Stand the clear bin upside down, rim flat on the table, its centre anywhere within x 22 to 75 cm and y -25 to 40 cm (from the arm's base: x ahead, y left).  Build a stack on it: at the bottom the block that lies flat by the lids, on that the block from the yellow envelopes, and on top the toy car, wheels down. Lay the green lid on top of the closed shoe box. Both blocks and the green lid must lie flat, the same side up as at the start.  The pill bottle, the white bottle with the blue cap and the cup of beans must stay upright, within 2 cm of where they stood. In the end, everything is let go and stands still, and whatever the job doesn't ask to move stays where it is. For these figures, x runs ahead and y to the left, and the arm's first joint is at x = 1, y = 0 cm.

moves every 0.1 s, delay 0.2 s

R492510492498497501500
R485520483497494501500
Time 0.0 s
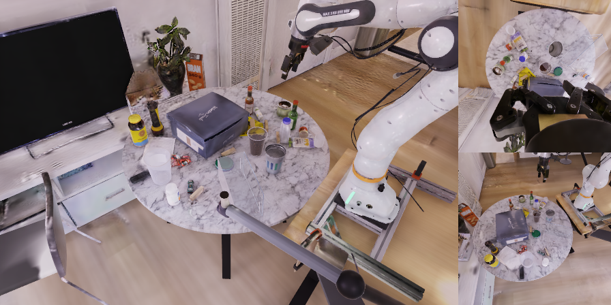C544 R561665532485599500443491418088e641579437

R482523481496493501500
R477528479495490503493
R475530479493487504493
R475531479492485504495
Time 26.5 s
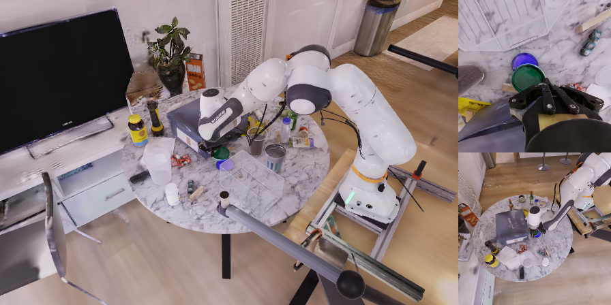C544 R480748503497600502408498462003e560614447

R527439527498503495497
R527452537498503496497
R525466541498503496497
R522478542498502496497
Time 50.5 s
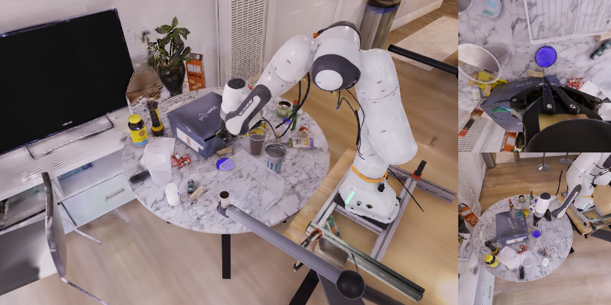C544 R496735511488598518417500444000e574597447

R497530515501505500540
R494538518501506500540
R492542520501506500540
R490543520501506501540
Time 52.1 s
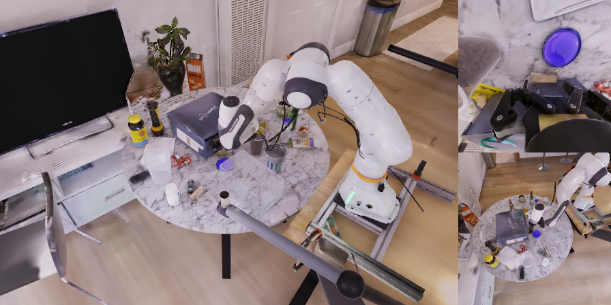C544 R494760523491597523412503453088e559616454

R495514503
R495513503
R496511502
R496509502
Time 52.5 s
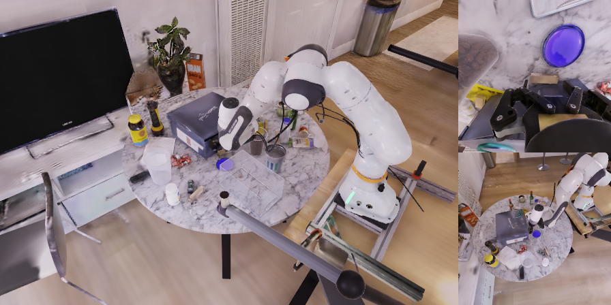C544 R494762523491597523412503453088e558618455

R497507501
R497506501
R497506500
R497505501
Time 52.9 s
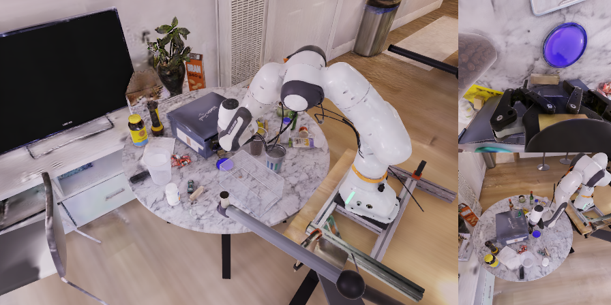C544 R493763524491597523411503454088e557620456

R498503501
R499502501
hold
hold
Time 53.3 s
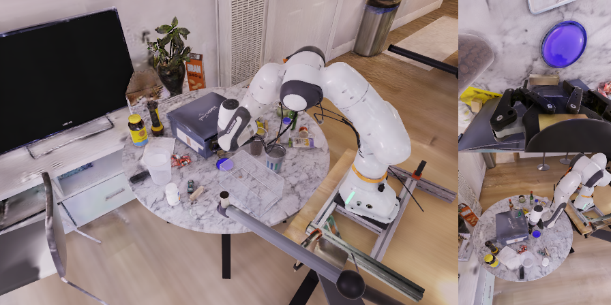C544 R493764524490597522411501454088e557620457

hold
hold
hold
hold
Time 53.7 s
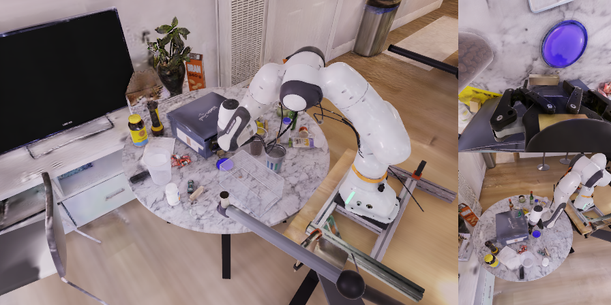C544 R493765524490597522412501453088e557621457

R503502498499499500500
R505504496
R506504496
R506506498
R505508499
R505507499
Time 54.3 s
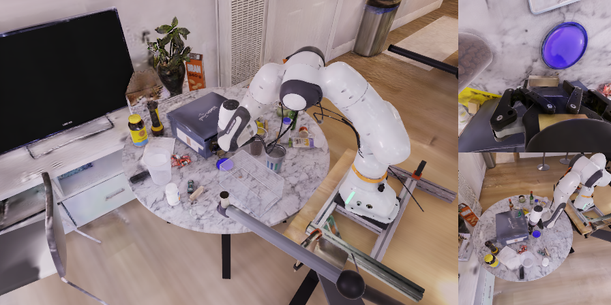C544 R493766523489597521412501452088e557621458

R503507500
R501507502
R500505502
R499503502
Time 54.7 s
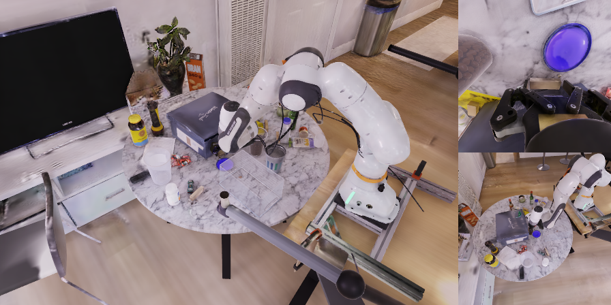C544 R494768523490597521412501452088e557622458

R499502501
hold
hold
hold
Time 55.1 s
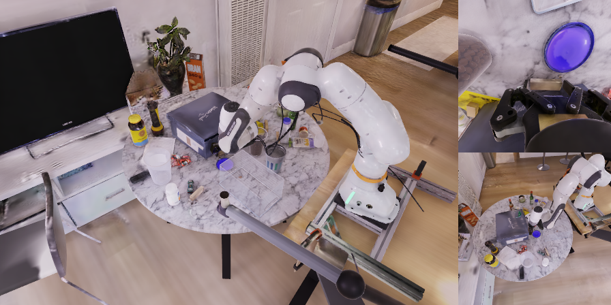C544 R494768524490597521412501452088e557622459

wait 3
R500500500
R500501500
R500501500499500500460
R500501500499500500460
R500501501499500500460
R501501500500500500460
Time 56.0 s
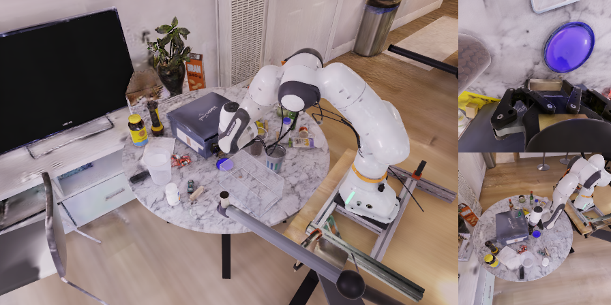C544 R493769524489597521412501452080e556623459

R502501499500500500460
R502501499500500500460
R502501499
R502501499
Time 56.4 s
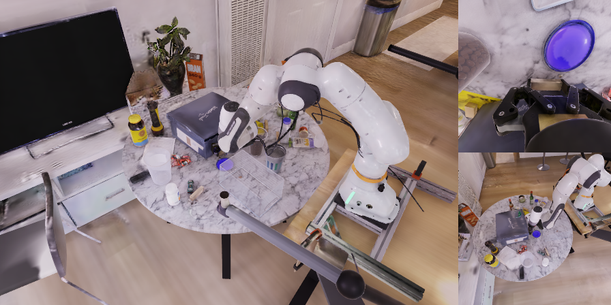C544 R493769524489597521412500452075e557622459

R502501499
R502501499
R503495496
R505489494
R507479490
R509469487
R508452482
R507437480
R507427477
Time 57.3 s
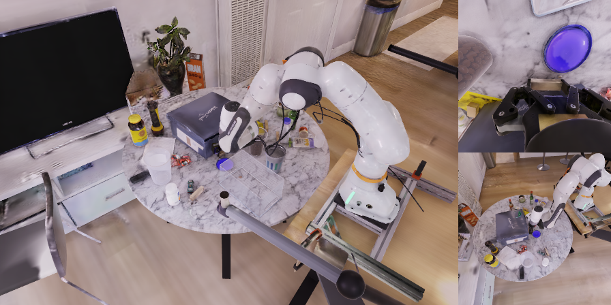C544 R494767523489597521412500452075e558620458

R509423473
R513424468497501498490
R517426465497500498490
R525435456497495498490
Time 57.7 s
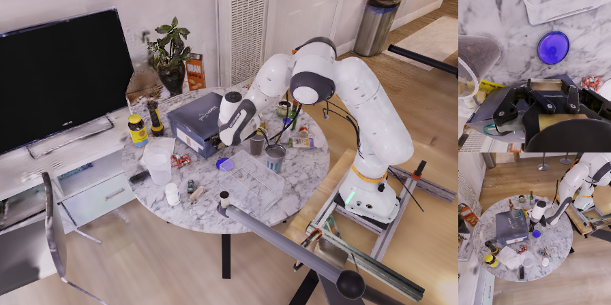C544 R492749519487596523413500450075e564609451

R533443447497490498490
R538460442496487498490
R541473441496486498490
R540482446496486498490
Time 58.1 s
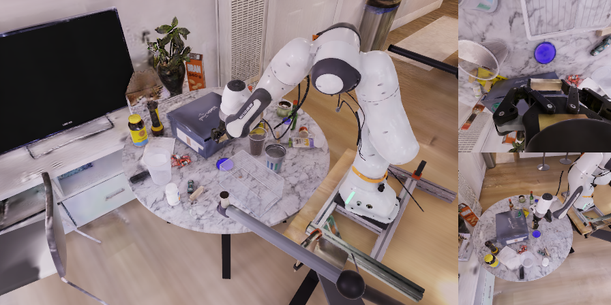C544 R496731507485596522419501441075e577595444

R538487450498485499490
R535489452498483500490
R533490454498483501490
R532490453498483501490
